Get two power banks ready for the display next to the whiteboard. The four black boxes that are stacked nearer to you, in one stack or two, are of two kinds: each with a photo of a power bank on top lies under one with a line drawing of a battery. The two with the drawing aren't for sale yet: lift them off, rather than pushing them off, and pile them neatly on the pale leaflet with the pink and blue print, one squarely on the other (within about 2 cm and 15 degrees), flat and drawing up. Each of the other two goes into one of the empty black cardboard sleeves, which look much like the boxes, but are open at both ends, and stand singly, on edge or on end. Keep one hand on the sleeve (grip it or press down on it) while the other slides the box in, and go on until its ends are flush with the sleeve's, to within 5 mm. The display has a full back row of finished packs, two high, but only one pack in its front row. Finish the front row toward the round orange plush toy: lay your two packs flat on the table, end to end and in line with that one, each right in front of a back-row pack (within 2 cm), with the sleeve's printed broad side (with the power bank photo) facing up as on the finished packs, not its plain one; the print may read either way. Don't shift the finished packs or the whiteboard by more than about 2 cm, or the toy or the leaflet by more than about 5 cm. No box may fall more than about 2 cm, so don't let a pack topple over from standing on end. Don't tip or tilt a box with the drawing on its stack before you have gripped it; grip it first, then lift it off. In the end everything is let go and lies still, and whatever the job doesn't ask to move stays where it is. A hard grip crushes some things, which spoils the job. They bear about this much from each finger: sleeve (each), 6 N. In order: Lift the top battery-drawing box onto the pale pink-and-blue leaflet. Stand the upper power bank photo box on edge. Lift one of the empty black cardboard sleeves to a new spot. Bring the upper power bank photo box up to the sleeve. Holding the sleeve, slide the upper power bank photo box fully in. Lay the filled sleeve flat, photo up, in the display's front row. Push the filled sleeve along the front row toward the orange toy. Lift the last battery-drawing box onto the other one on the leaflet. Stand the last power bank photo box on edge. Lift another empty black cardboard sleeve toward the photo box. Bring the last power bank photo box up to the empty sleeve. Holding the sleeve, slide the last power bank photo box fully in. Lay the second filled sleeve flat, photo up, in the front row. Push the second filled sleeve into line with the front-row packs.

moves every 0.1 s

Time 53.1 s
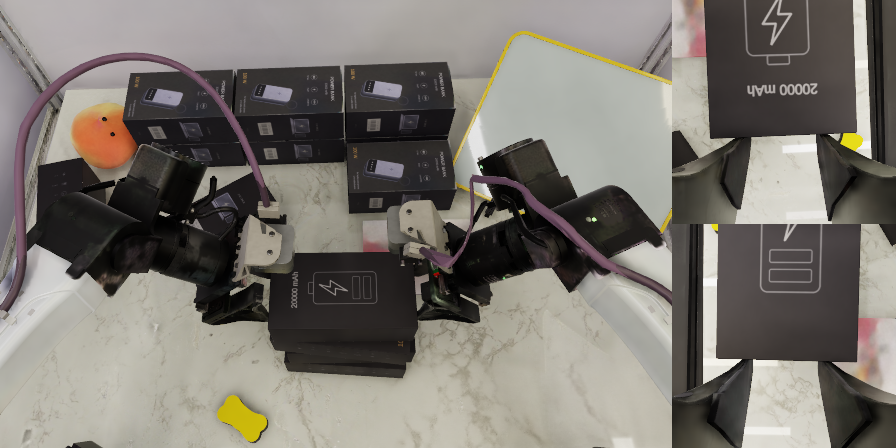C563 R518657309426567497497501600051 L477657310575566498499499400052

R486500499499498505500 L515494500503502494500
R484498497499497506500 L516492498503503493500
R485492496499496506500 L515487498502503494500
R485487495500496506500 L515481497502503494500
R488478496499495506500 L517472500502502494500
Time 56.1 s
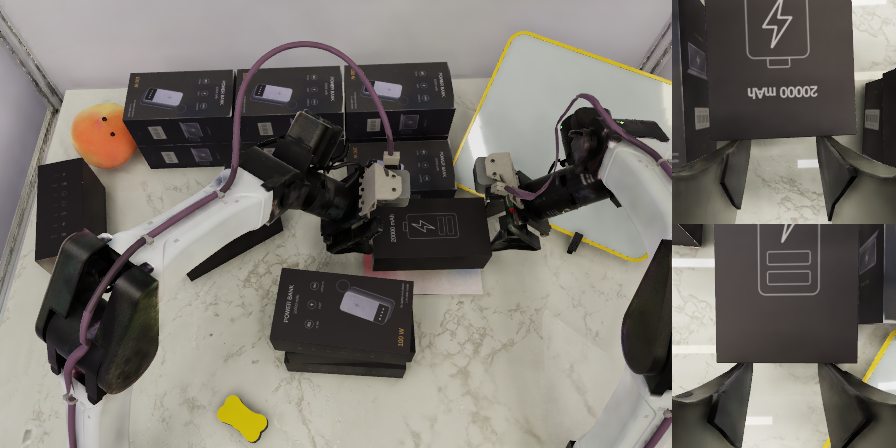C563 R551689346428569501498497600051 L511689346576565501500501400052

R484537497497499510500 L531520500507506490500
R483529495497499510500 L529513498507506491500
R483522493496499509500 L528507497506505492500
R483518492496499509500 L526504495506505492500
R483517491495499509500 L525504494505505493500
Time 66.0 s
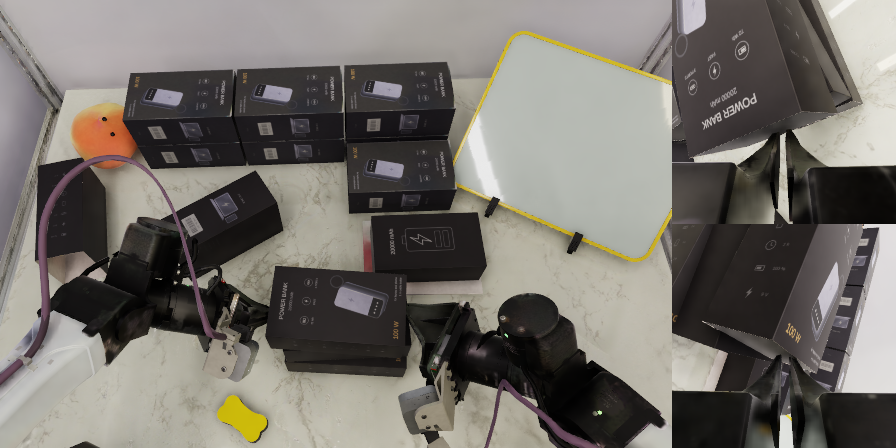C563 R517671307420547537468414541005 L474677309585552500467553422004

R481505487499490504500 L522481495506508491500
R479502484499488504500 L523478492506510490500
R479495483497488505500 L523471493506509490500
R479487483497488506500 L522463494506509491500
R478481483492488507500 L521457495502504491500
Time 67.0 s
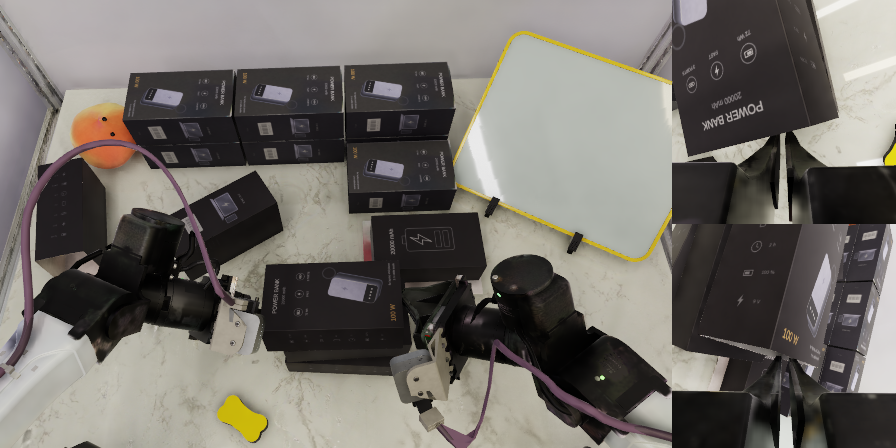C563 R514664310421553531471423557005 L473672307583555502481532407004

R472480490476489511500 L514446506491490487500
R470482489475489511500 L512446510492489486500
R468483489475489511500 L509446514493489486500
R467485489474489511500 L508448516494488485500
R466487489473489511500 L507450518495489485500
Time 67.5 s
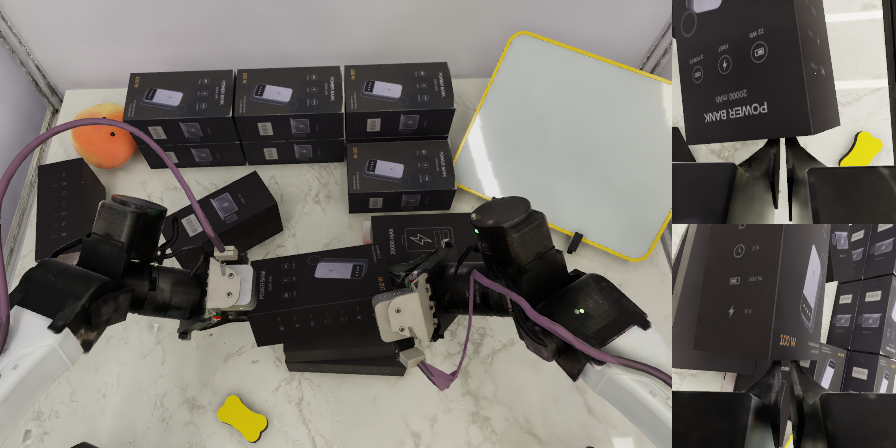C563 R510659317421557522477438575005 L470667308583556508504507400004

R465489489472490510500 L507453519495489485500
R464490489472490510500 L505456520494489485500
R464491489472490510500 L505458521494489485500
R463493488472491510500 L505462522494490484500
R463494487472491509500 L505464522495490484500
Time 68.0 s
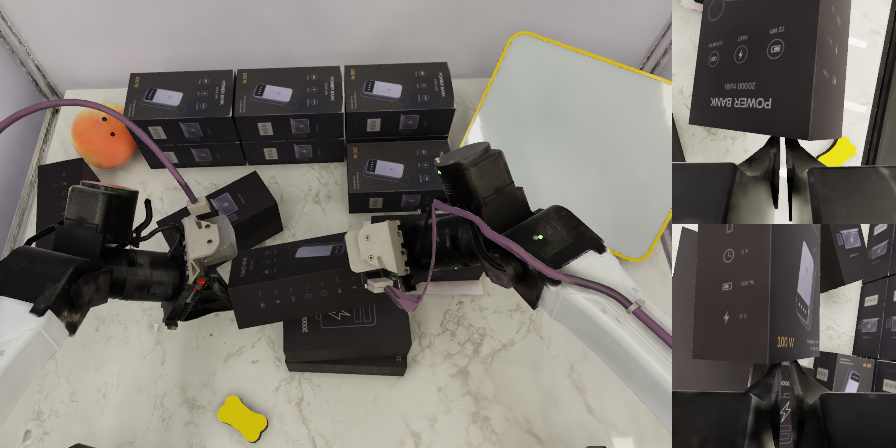C563 R504659324421561511481459589005 L464665312581557516530485406004

R463496487472491509500 L505466522495490483500
R462496487471492509500 L505467523495490483500
R461499487471492508500 L505469524495490482500
R461500487471493508500 L504472525496490482500
R461501486471493508500 L504474526496489482500
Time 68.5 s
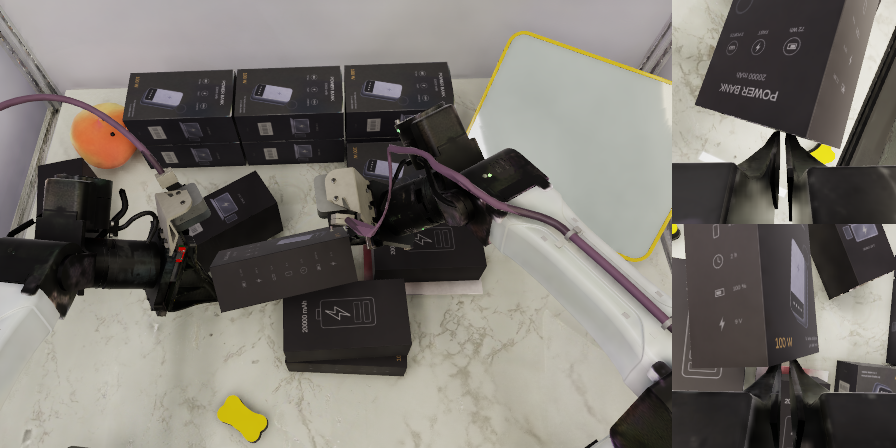C563 R498662331423564501485480597005 L459667316579557523548465420004

R461502484470493507500 L504478526497489482500
R461504483470494507500 L505484525496489482500
R460505482470494507500 L505489524496489482500
R461508479470494507500 L506494523495489482500
R460508479470495507500 L505496523496489482500
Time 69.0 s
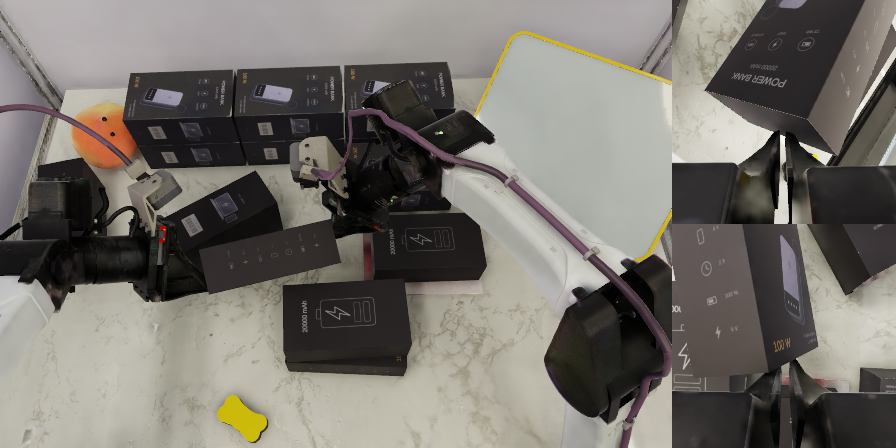C563 R491671339427568490493507599005 L452672322576557532564446446004

R461511477470495506500 L506499523496489482500
R461513476470496506500 L506501523496488482500
R462516474469496505500 L507504523497488482500
R463518473469497505500 L507506523498487482500
R464521472470497504500 L508509522499487483500
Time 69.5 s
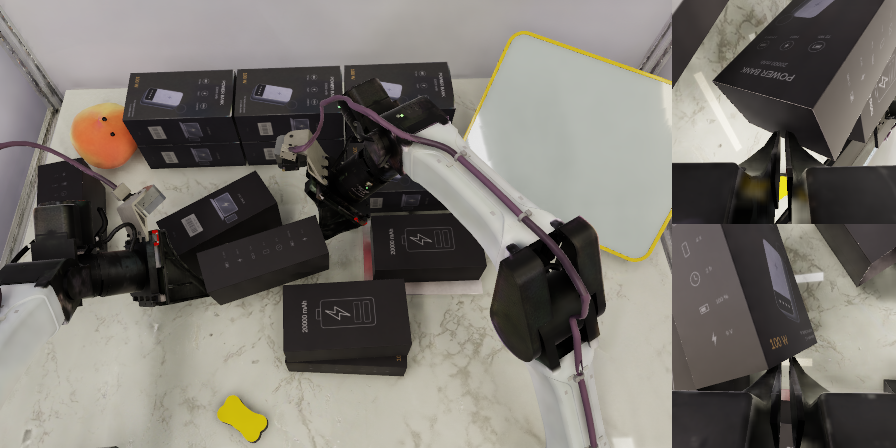C563 R487684344431570480502529596004 L449685324573557538567430476003

R465523470471497504500 L509511521499488484500
R466519470476496506500 L510508519503492486500
R466515470480495509500 L509505520507496489500
R468508468484494511500 L509499520512500492500
R468503469488493512500 L508496521515503494500
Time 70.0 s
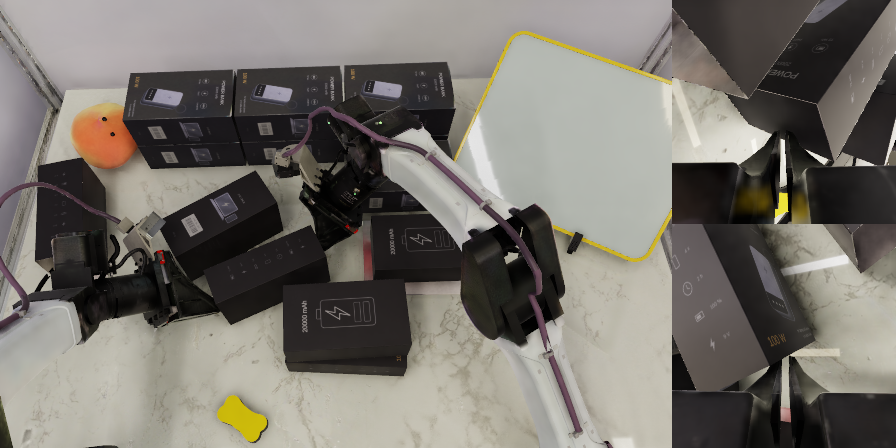C563 R486697346434571474507541591004 L449697323573556540562422496003

R469501469489493513500 L508494521516504495500
R470505466488493512500 L506498521515503498500
R474507464487493510500 L504502519514503501500
R476507462486493508500 L502505516511502504500
R484510466488494505500 L498508514510501506500
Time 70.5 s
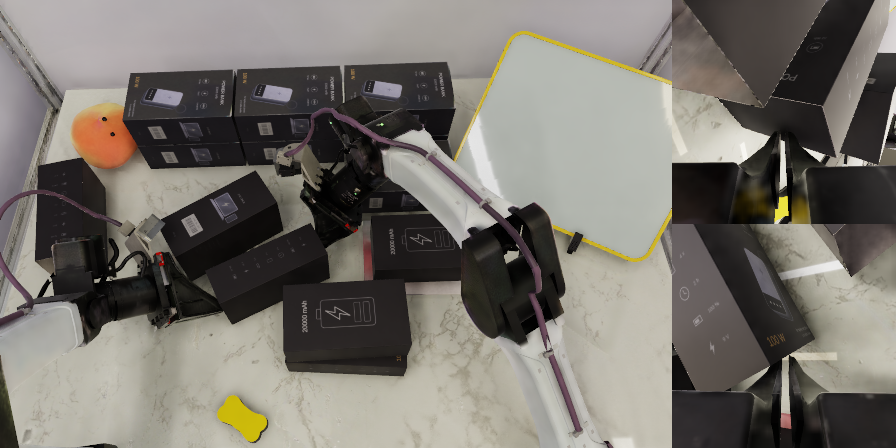C563 R485698348433570475507540591004 L450697323577550540556417495003

R490512469488495503500 L496510512508500508500
R492513470488495502500 L495511511508500509500
R495513473489495501500 L494510510507500509500
R499513474489496500500 L492510508507500509500
R501513476490496500500 L491510507507500509500
R503514477490496499500 L489510507507500509500
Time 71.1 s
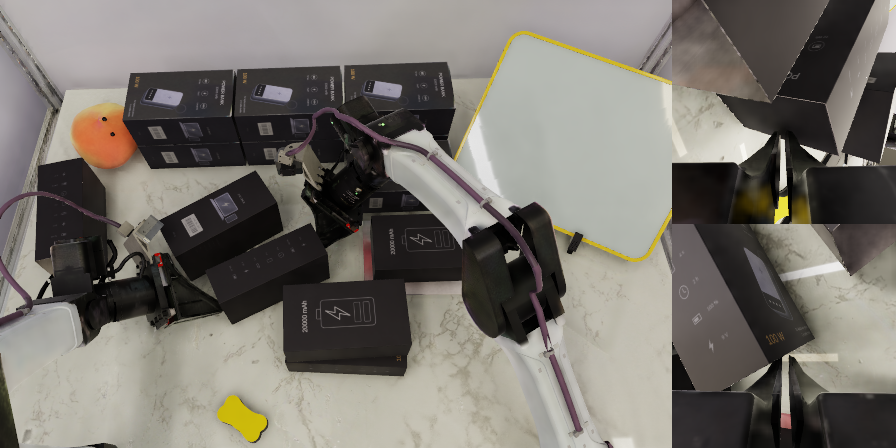C563 R486698348433569475507540591004 L450698323577550540556417494003

R505514478490497499500 L489509506506500509500
R506512480490497500500 L488506507506500508500
R507511481490497500500 L488502506506500506500
R506510482490497501500 L489500506505500505500
R505509483490498501500 L493500506505500505500
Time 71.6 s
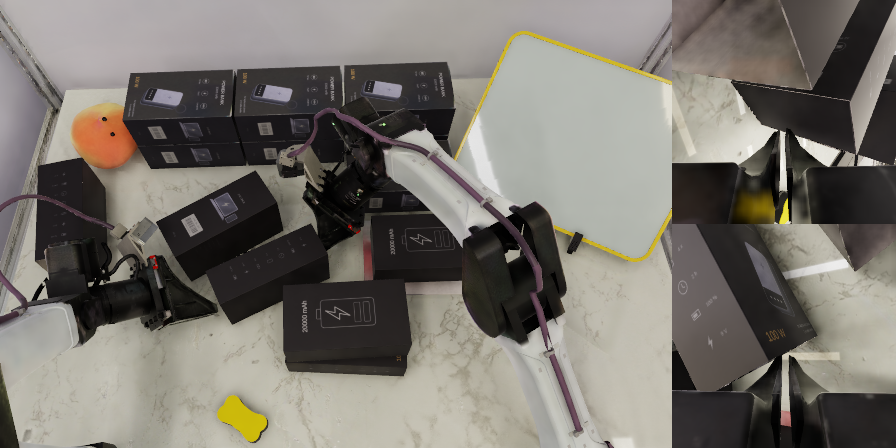C563 R486699347433569474507541591004 L447700324574552542559420495003

R503509483491498501500 L495499507506501504500
R502509483491498501500 L496498508506501504500
R503509483491498501500 L497498507506501504500
R503509484491498501500 L497498507506501504500
R502509485492498500500 L497498507506501504500
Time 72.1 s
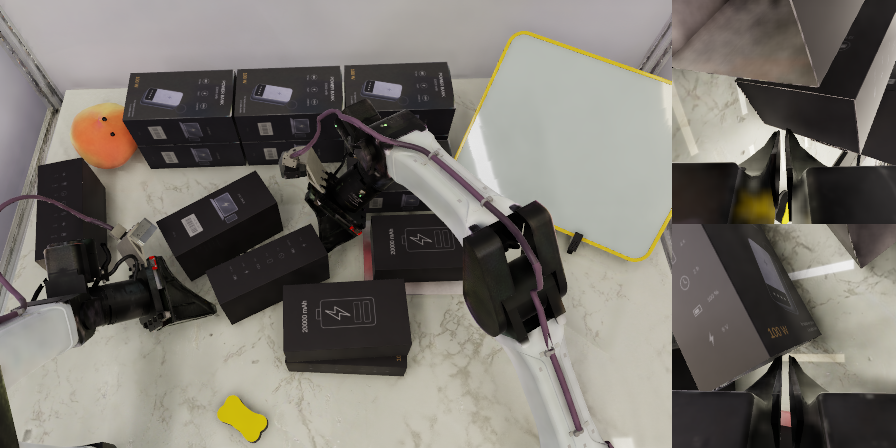C563 R487699346432568471506545589004 L446700323573553542561421494003

R502507489494498500500 L498497507505501503500
R501505493497499500500 L498496507505501502500
R500503495 L499496506504501501500
R499502496 L499495506504500501500
R498499499 L500495505
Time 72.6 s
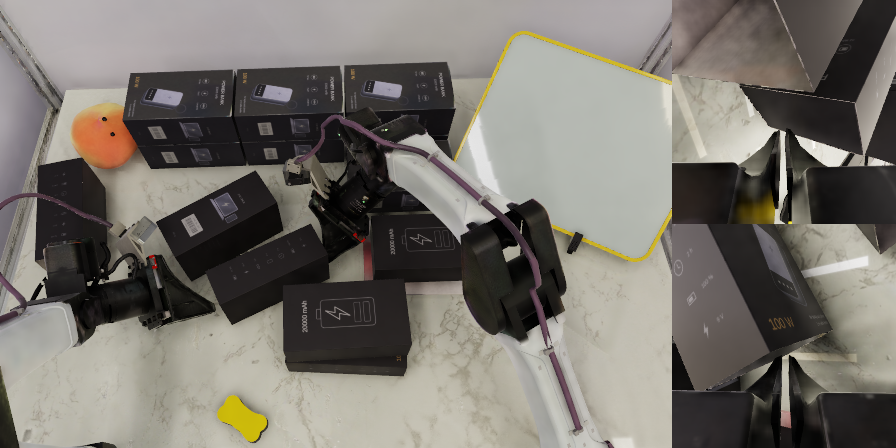C563 R488702343432566467506549587004 L446700324573553543562422491003

R497497501 L500496504
R497497501 L500498502
R498497501
R498497501
R498497501
R498497501
R498497500
R499497500
R499498500
R499498501
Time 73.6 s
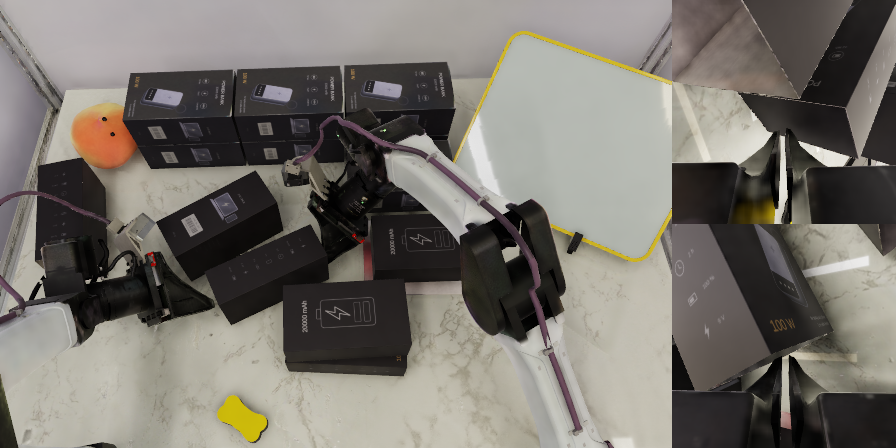C563 R488702343433566467505549587004 L445699325572553545563423489003

R500498501
R500498502
R501498502
R501498502
R502496502502498501500 L496496489497503499500
R503494502503497503500 L492491479495505499500
R504491503506493506500 L480476475498508501540
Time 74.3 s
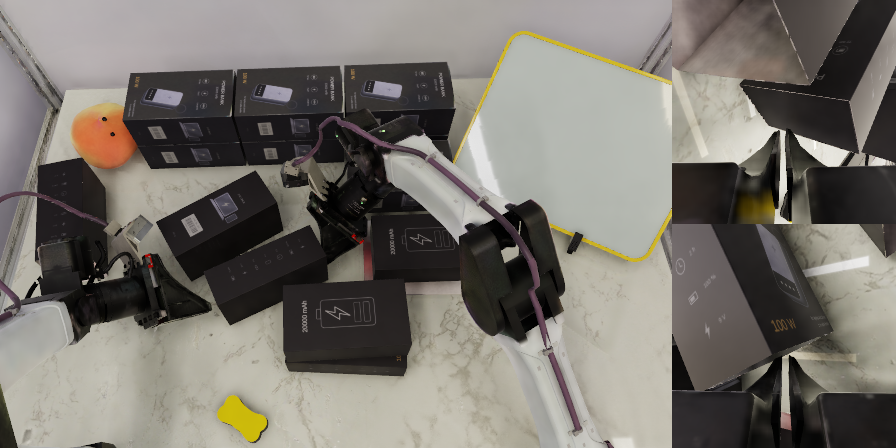C563 R487702343433566466504549587004 L444699324572554543563423492003

R505488505509490509500 L471460475503512503540
R506485506513487514500 L468453486511518509540
R507481508516485517500 L471454492515523514540
R507478508517484519540 L482462500518527517540
R507476506518484520540 L488469507518527520525
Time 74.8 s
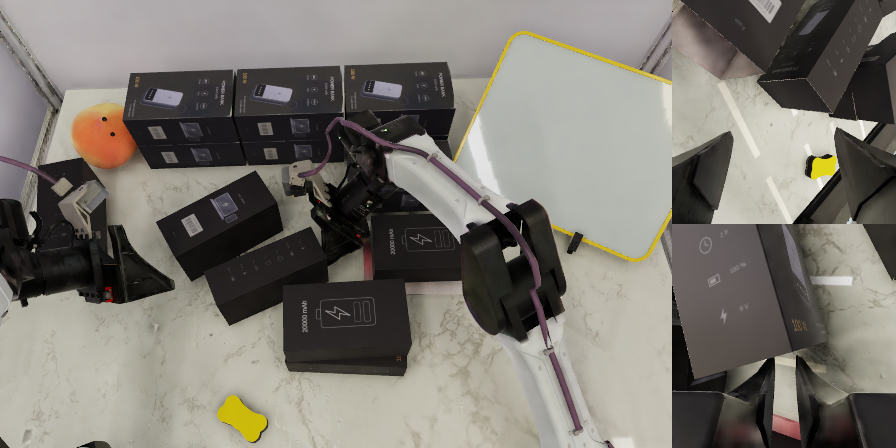C563 R488701343431563463484536592028 L430680328569558544572440466083

R507474506518484521540 L493479519519527522506
R506475504518483521540 L496485529520527524500
R505478505518484520538 L502493535521527524500
R505481505518485519523 L505498538521526525500
R505483506515488516500 L509507537521524524500
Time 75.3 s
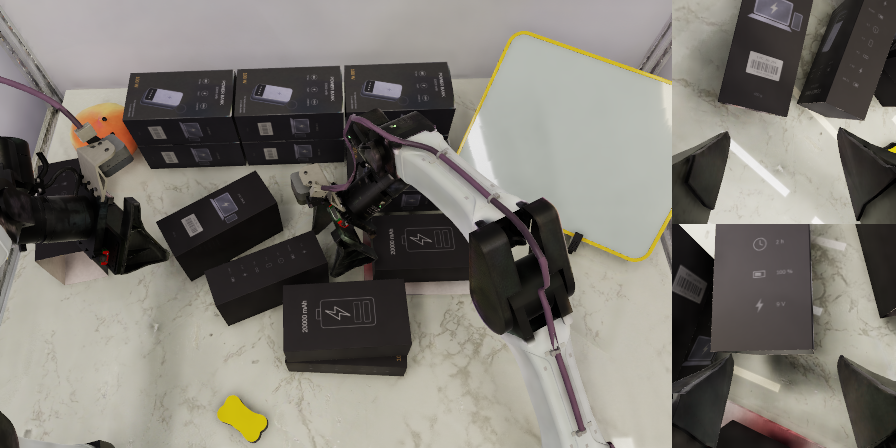C563 R488697342427555460460514591084 L430672341565564541568475432086

R505485505512491513500 L512513539521523524500
R506487505508496509500 L513519533518519519500
R506488507505499506500 L514523529514516515500
R507489507503501504500 L511520519508510509500
R507489508503501504500 L509518509503506504500
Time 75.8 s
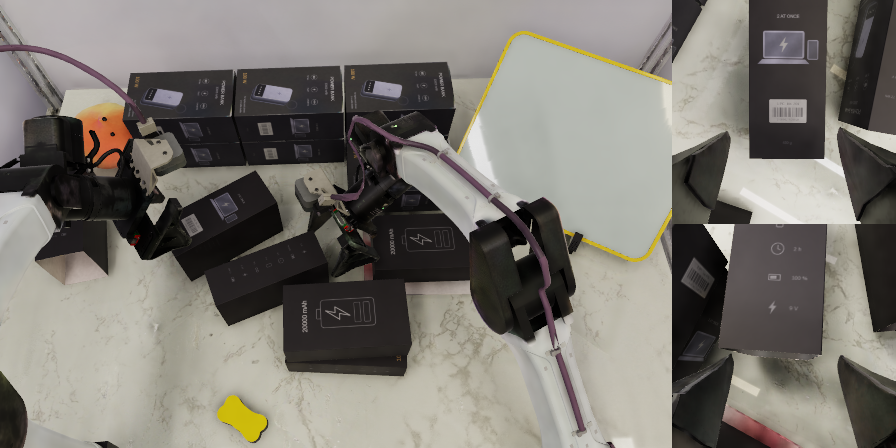C563 R487696342426553458454505589084 L437678350561569540555499417086

R507489508503501504500 L505514502500503502500
R507490507502502503500 L502512499
R504491504 L502512497
R501494500 L502513496498502501500
R499499497 L502513495497502501500
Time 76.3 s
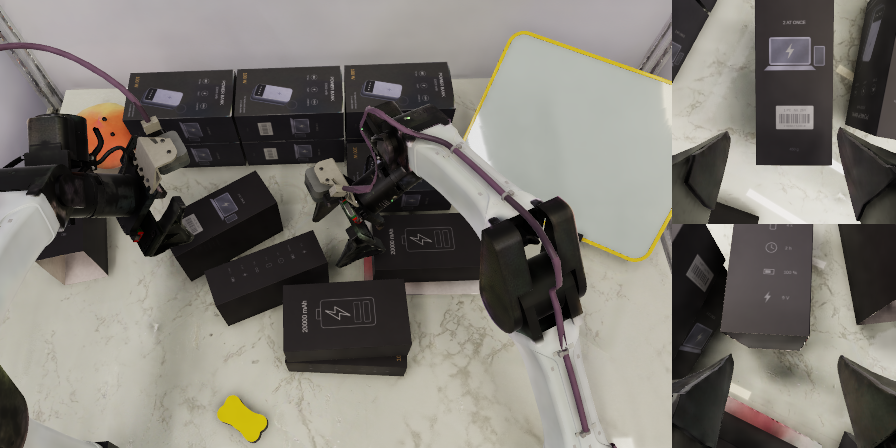C563 R489692344423552462455501590084 L437678351560568541555502417086

R499504497 L502513495497502500500
R499506497 L502511495497502500500
R499504499 L502508496
R500504500 L502503498
R500503501
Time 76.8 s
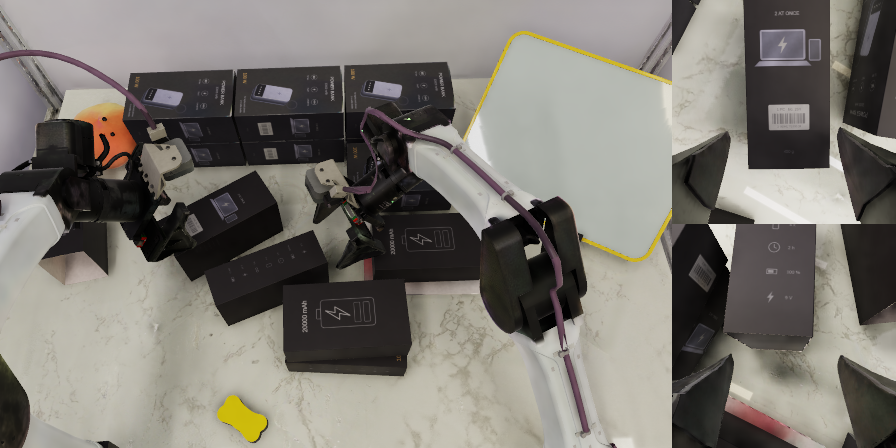C563 R490693344424551461455502590084 L437681350561570539554500416086

R500503501
R500503501
R500503501
R500503501
R500503500
R500503500
R500503500
R500503500
R500502500
R500502500
R500502500
R500502500
R500502500
R500502500
R500502500
R499503499 L501500501
R499504498502500500500 L503501503501499500500
R498505494 L506504505
R497506490501501500500 L510506507
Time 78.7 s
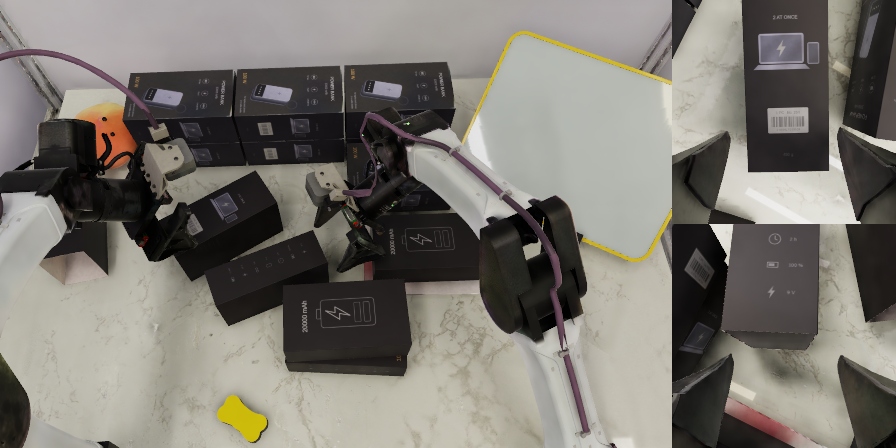C563 R490696343424551460456504590084 L439681351561569539553501415086

R491501490 L512511510
R486493494504501501500 L512516512501497501500
R478488497506501502500 L513520514501497501500
R475488498507501502500 L513522516501496501500
R474491496506500502492 L514522517502496501495
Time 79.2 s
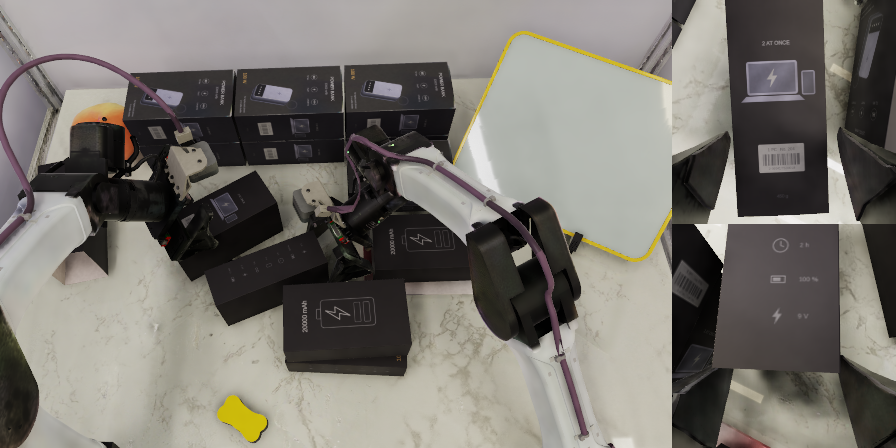C563 R484701339424551459457507590083 L445687353562569537552499414086

R474493496506500502492 L514523517502496502495
R479491497505500502494 L512519514502497502495
R485492497505500501500 L509515513502497502495
R491491499504500501500 L505511510501497501495
R495491499504500501500 L502509506500497501495
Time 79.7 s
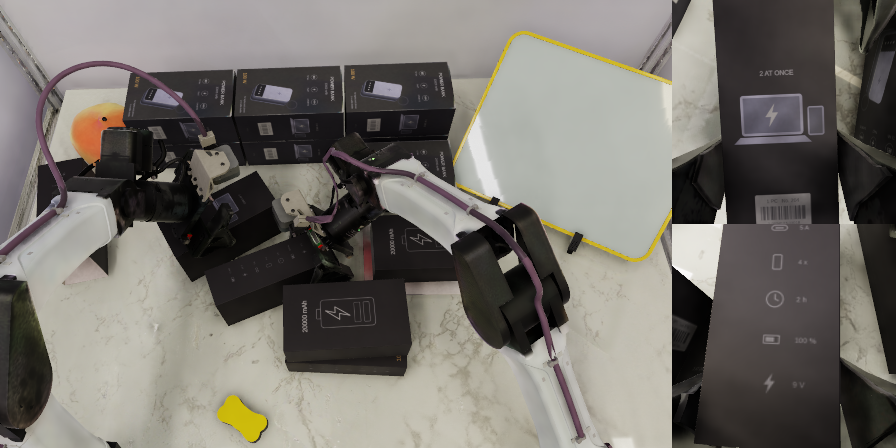C563 R478702336424551459456506590077 L450693356562569537551499414078

R497491500504500501469 L500507504500498501495
R498490500504500500469 L499505503500498502495
R498490500505500501477 L499504503500498502495
R498490502505500501487 L499504503500498502495
R498490502505500501487 L499504503500498502495
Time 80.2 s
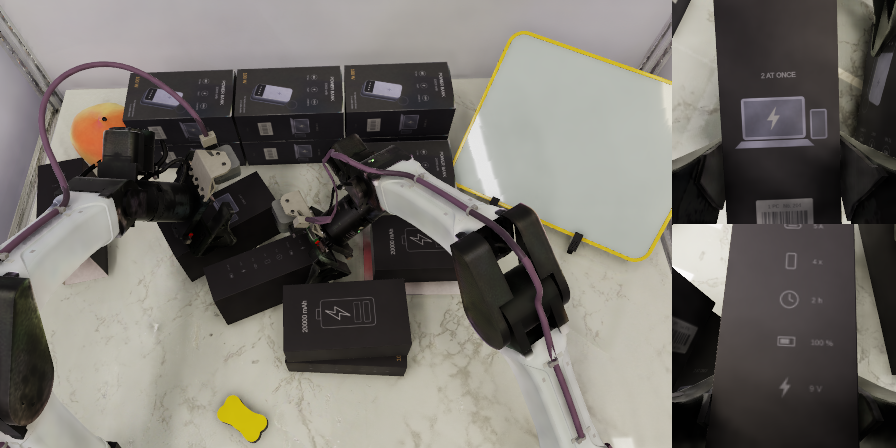C563 R478702336424551459456507590059 L451693356562569537551499414075

R498489502505500501487 L499504503500498502509
R498489502505500501490 L498504501
R498490502504500501490 L498504500
R499488501 L497500498499499502500
R501486500501500501490 L497497496
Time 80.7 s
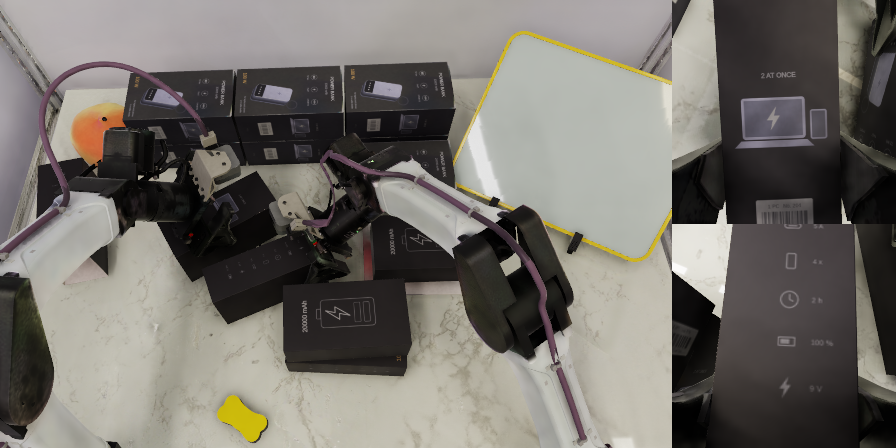C563 R478701336425553461456504590059 L451693356562569537552499414075

R502481499 L494490494497499502500
R502476498 L491482491496500502500
R502473498 L481471492495499503500
R501470499 L473460494496498504500
R500471502 L473460498499499504500
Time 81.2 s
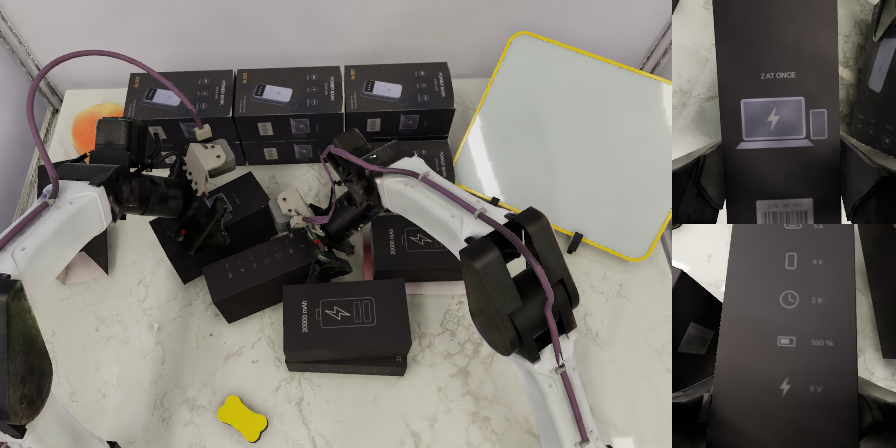C563 R479698335426554461456505590059 L449690355561572533552494415075

R498474504 L469458495499498505500
R498478504 L468459490499498506500
R498481505 L466456488499498506500
R498484506 L462455484500497507500
R497487508 L461455478501497507500
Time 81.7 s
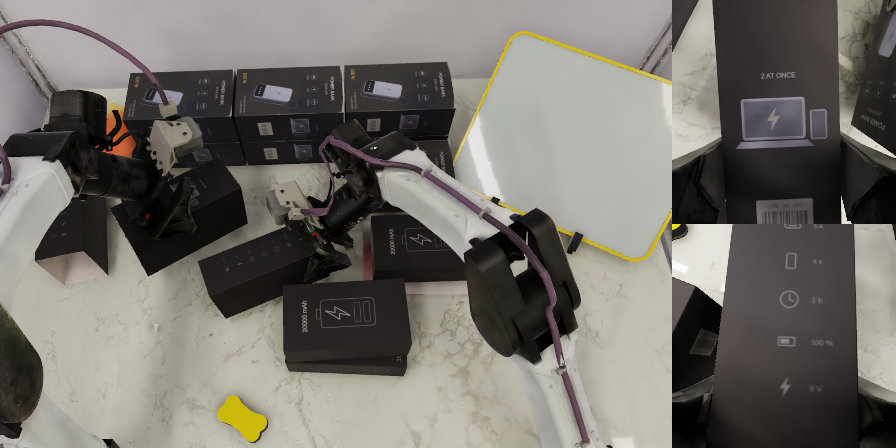C563 R478693336425554461456504590059 L437678354555577533557494418075

R497490508499500502490 L467462476501498507500
R497494508 L468465470500498507500
R497500509497501501490 L468468467500498507500
R498504508496501501490 L471473469500498507500
R498509510495501500490 L470475464500497507500
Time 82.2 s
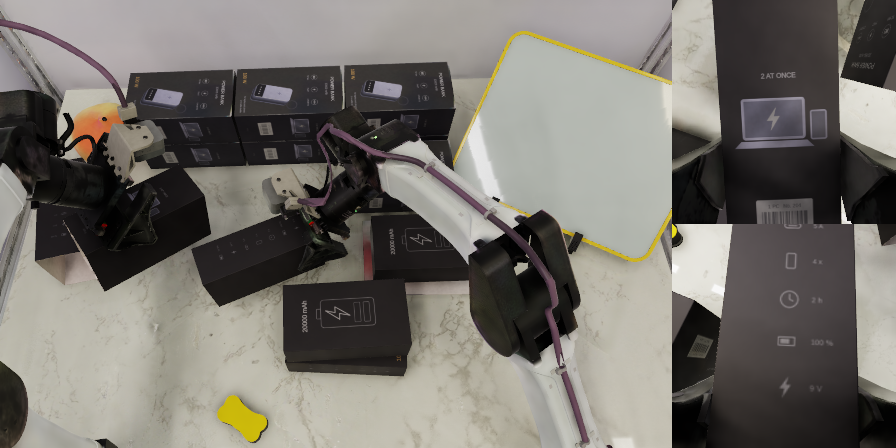C563 R477689339424554464457500590059 L426671345549581533561495421075

R498512511494501500490 L472478461500497508500
R498512510494501500490 L477483464500498507500
R498511510494501500490 L480491459500498507500
R498510510495501500490 L483499455500498506500
R497509513495501500490 L490508451500497505500
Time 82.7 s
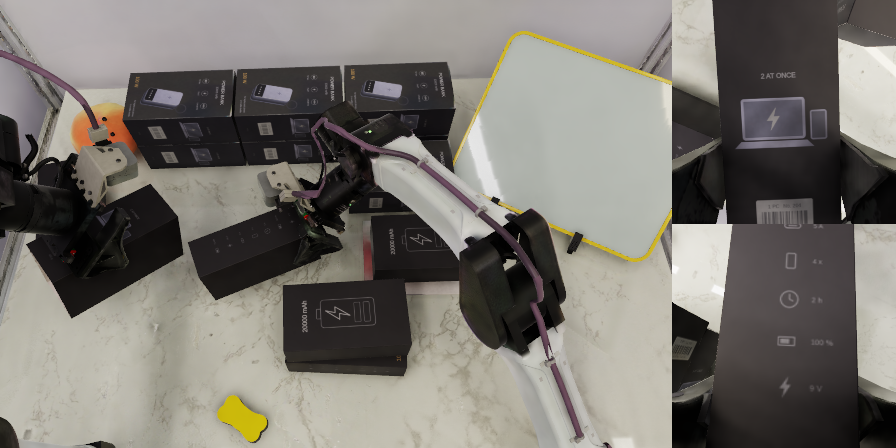C563 R475689342424554464457501590059 L419668335542584535564499423075

R498510513495501500490 L496510454501497504500
R500511510495501500490 L501507467502499503500
R502511507494501500490 L504507479503499502500
R503511506494501500490 L505508488504500502500
R502510508495501500490 L506510489503499502500
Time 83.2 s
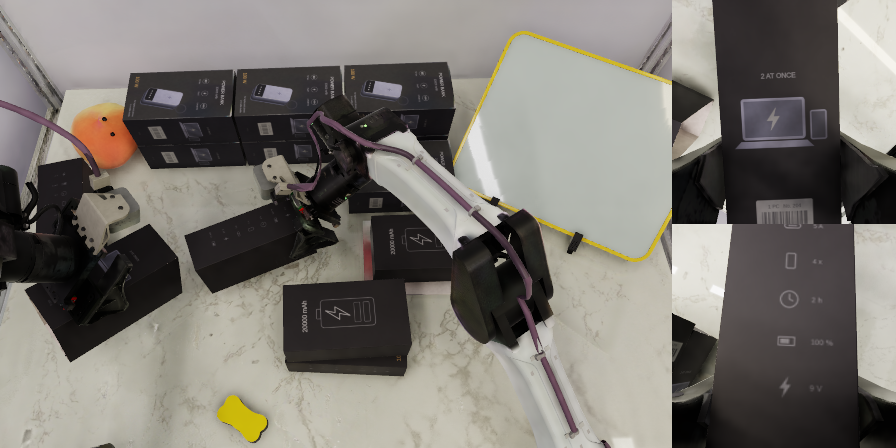C563 R473689345424554464457500590059 L420673321540585534566499425075

R502510508495501500490 L507507491503499501500
R503510507495501500490 L506503494503499501500
R503510506495501500490 L504502495503499501500
R504511506496501501490 L504502495
R503511506496501501490 L504502494502500501500
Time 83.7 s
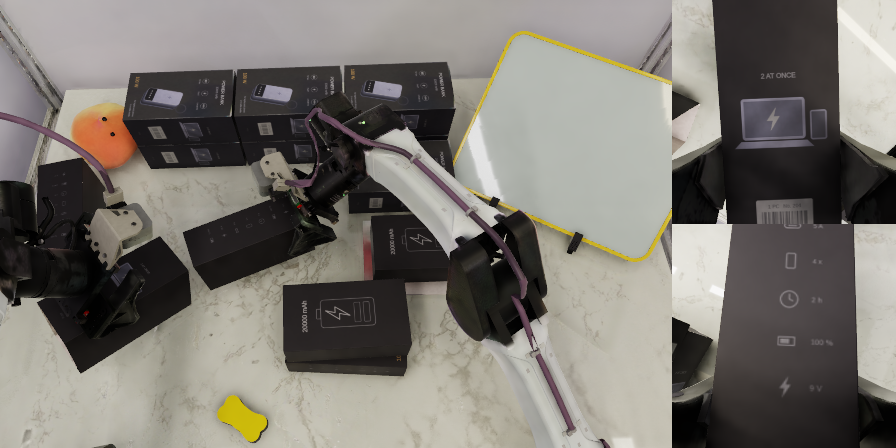C563 R473689346424554464457500590059 L423676318540585534565500424075

R503510507496501501490 L504502494
R502510507497501501490 L504501495501500500500
R502510507497501501490 L502500496
R503511506496501501490 L500498498
R503511506496501501490 L500498498
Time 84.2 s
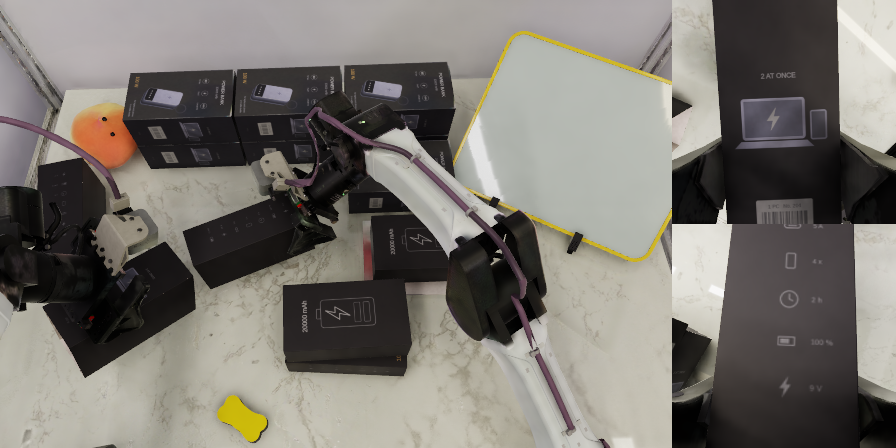C563 R473689346424554464457500590059 L424677317541585533564499424075

R503510506496501501490 L500498498
R503510504496501501490 L500498498
R502505501497500501490 L500498498
R500499498 L499497499
R498495497 L499498499
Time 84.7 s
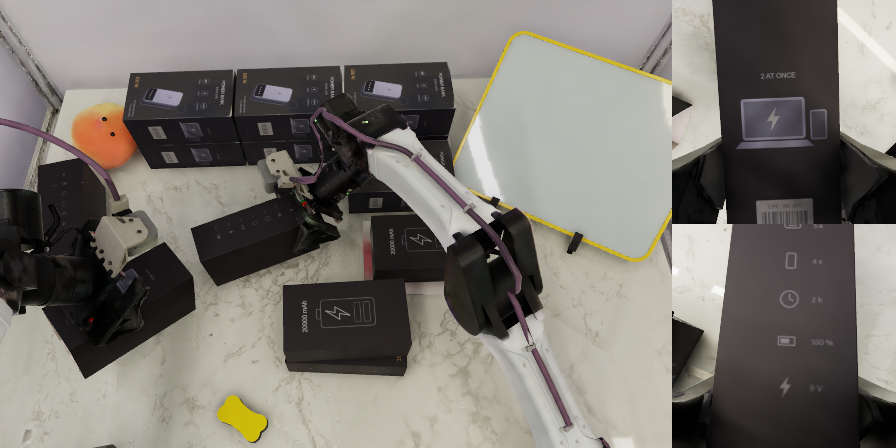C563 R474693348424554464459503591059 L424677317540585534565500424075

R496495497
R496496497
R497498497
R498500498
hold
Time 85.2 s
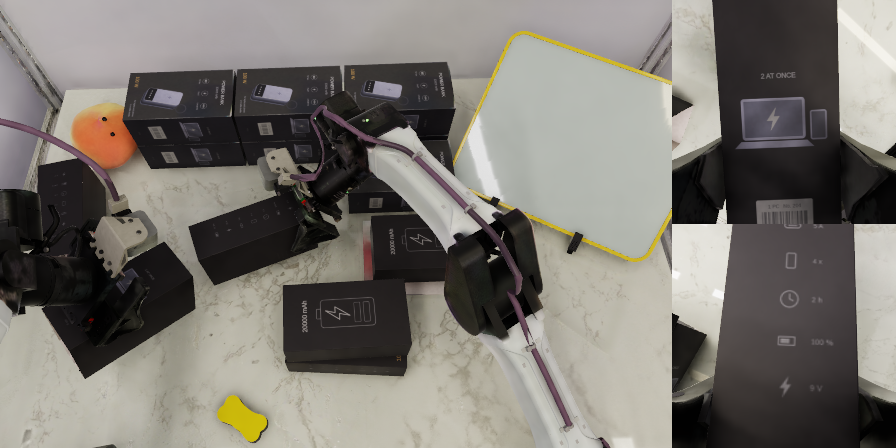C563 R474692348423552464459503591058 L424677317540585535565500424075

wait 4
L502498500499501500500
L503496500498503499500
L503492503498504499500
L504488506497504498500
L504484512498504499500
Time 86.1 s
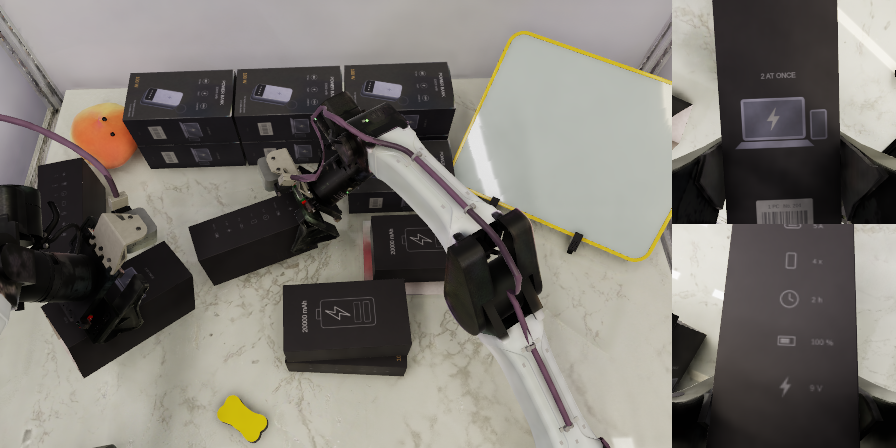C563 R474692348423552463458503591058 L424676317541585533565499424075

L505483514499503499500
L511487513
L515492512500501499500
L517495510500501499500
L515496512
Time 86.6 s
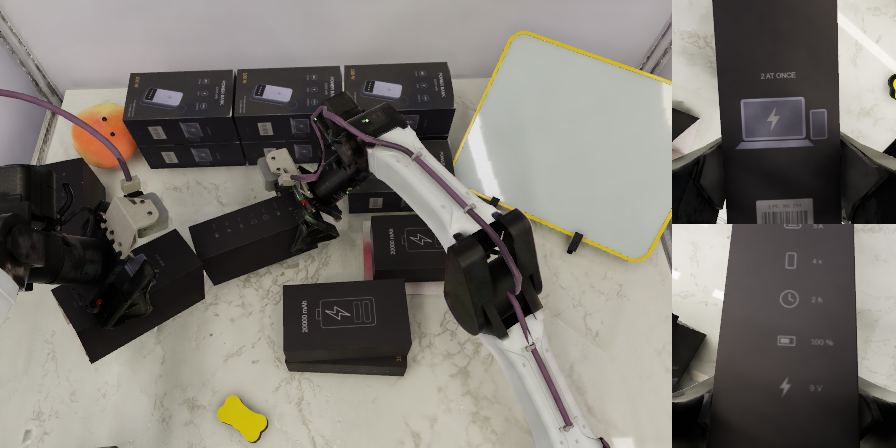C563 R474692348423552463458503591058 L428673321543585531562498421075

L507499516502501500500
L502502518
L498508518503501500500
L497512517503501500500
L498515515504501500500
